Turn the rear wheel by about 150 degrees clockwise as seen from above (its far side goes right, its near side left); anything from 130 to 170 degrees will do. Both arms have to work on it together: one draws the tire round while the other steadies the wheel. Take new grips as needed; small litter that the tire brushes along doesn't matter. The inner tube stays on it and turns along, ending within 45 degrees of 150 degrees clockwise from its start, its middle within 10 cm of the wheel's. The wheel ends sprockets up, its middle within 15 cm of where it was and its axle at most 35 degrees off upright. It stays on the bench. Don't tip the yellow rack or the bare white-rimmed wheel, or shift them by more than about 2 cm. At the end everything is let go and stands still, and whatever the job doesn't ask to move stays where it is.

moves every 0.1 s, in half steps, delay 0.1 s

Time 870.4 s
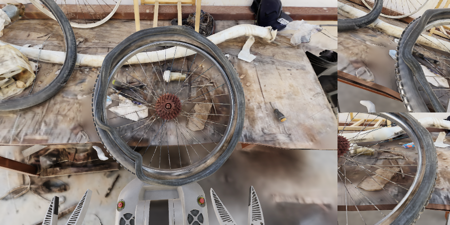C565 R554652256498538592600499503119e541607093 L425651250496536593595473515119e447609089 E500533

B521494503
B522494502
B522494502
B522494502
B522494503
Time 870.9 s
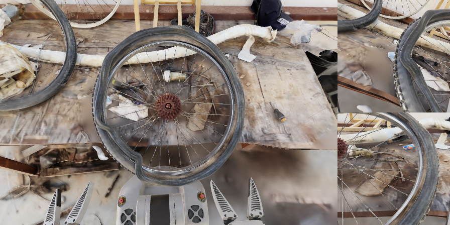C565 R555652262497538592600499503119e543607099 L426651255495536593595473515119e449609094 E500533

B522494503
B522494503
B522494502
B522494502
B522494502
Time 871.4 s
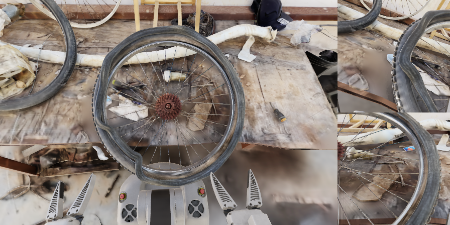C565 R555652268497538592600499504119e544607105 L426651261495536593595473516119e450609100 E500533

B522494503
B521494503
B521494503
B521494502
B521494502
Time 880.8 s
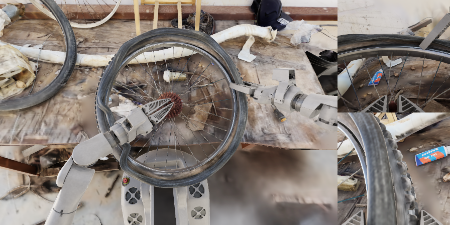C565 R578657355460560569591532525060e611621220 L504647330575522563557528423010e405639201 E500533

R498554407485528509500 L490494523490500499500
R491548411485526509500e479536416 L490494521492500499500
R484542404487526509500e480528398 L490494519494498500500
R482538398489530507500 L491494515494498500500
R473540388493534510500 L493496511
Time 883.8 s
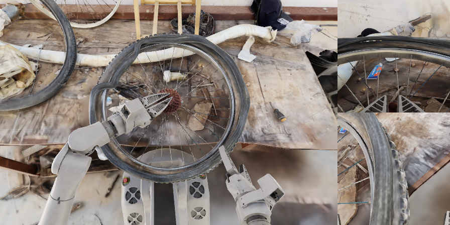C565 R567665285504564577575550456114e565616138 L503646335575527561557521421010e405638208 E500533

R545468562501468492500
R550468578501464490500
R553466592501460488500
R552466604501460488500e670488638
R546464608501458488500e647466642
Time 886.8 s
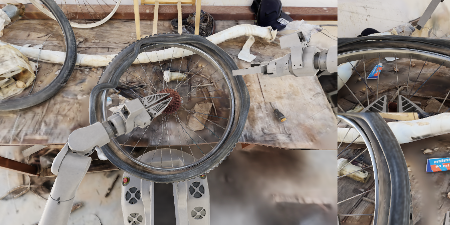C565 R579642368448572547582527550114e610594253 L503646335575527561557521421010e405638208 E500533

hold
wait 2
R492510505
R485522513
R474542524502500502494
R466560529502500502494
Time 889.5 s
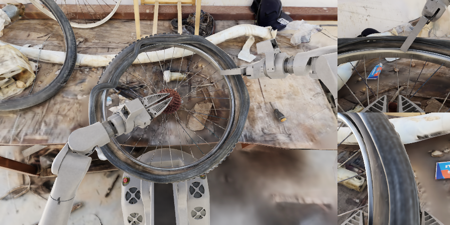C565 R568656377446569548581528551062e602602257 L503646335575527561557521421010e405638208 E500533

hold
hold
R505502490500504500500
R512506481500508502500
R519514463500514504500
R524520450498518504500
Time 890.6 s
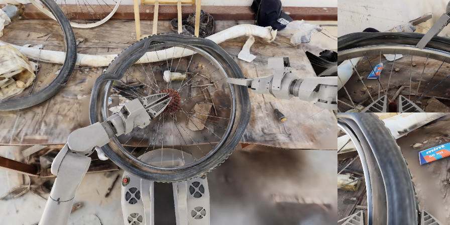C565 R575656362456565562590533529061e614611231 L502646335574527561557521421010e406638207 E500533

R513550421494520503500
R508554408494524505500
R505558398495528508500
R496562385493532509500
R490564377493536511500
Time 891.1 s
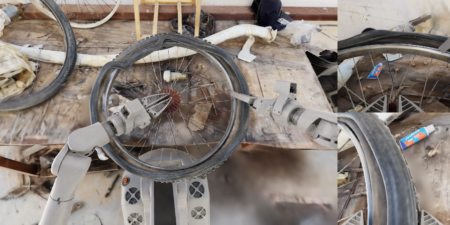C565 R579661344469562572592538507061e612621205 L503646334575527561557521421010e405638207 E500533

R480558376495536512500
R472550379495536512500
R463542385495536514500
R460534391497536514500
R452530394499536514500
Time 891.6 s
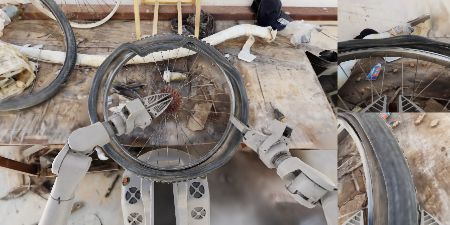C565 R576671317489562578586546476060e592632170 L503646334575527560557521420010e405638208 E500533

R446528397499536512500
R441524405499536512500
R441520413499536514500
R447516430499530512504
R456512442501524510500
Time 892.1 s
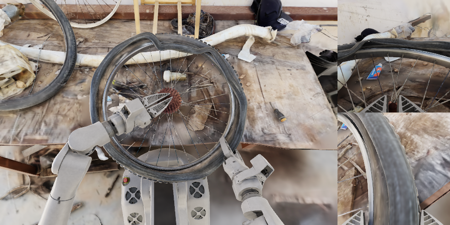C565 R563678294508562578571552452060e564626144 L503646335575527561557521421010e405638208 E500533

R469506461501518508500
R478506472500514506500e450466474
R491502487500508502500
hold
hold
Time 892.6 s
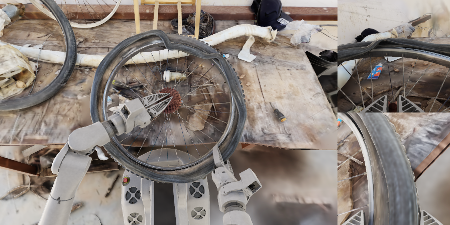C565 R557679288513562577564554446060e552619136 L503646335575527561557521421010e405638208 E500533

R502498502
R502498502
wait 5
R502498500500500500536
R502498500500500500536
R500500500500500500522
hold
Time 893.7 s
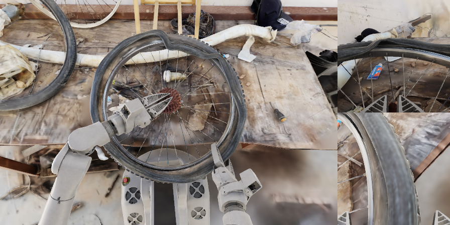C565 R558679288513562577564554445094e552618136 L503646335575527561557521421010e405638208 E500533

hold
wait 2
R497490488
R496480476 L500500498
R493472463500498500508 L499502492506500498500
R493470457500498500508 L499502486510500499500
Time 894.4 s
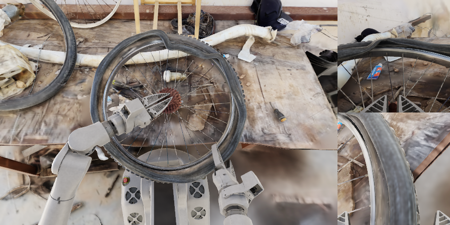C565 R558675285513562578564554446097e553613133 L503646334575526561557522421010e405639206 E500533

R500456448500496500517 L499504484512500499500
R509444442498492498514 L495504484514498499500
R534450475498482494508 L495504488512498499500
R551464510498472494500 L495502492508498501500
R540478529498472494500 L494500498
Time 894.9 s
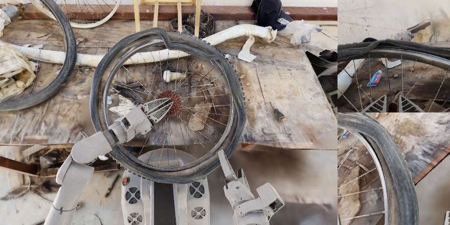C565 R566663279505561579573552455113e565602127 L504647330575520563557528423010e405640200 E500533

R525486536498478496500 L494500500504500500500
R517492533500484496500 L494500502504500500526
R512494527500488496500e562518529 L494498502502500500526
R503498514500492500500e541504515 L483494491500498502523
R500500506 L470488480500498502509
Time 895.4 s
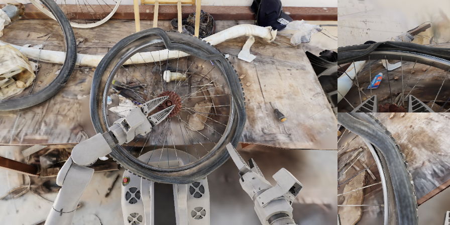C565 R570661285498562579578550463113e578608133 L502646329575518563557530423037e404639196 E500533

L451480456500500500517
L435474439500500500514
L431472430498500500521
L436472427498500500515
L445478435498500502517
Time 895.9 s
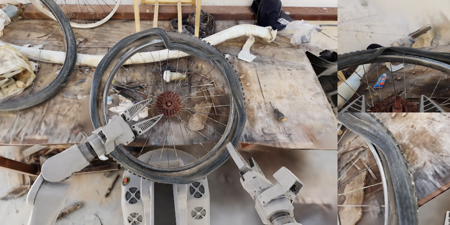C565 R570661285498562579578550463113e580608134 L487637316575518564557530424066e399635183 E500533

L452484444498500502510
Re510490499 L465488459498500500510
Re512488499 L474492470498500500506
L485496485
L494498494
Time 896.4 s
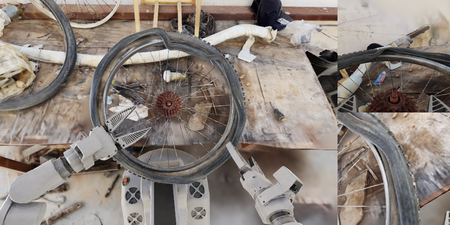C565 R570661286498561579578550463113e581607134 L479634307575519563557530423079e396630171 E500533

hold
hold
hold
hold
hold
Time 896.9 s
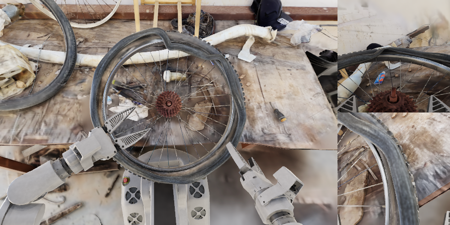C565 R570661286498561579578550463113e582607134 L479634306575519563557530423079e396630171 E500533

hold
hold
hold
hold
hold
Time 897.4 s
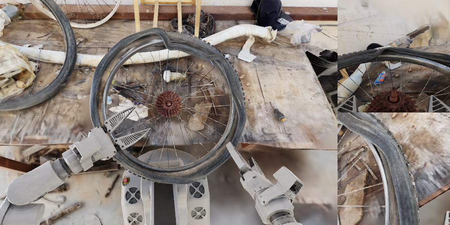C565 R570661286498561579578550463113e582607134 L479634306575519563557530423079e396630171 E500533

hold
hold
hold
hold
hold
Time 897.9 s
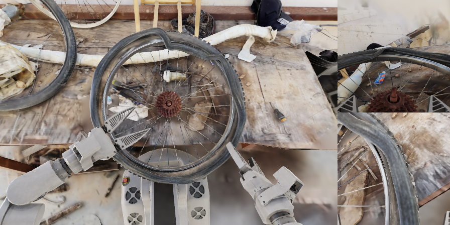C565 R570661286498561579578550463113e582607134 L479634306575519563557530423079e396630171 E500533

done
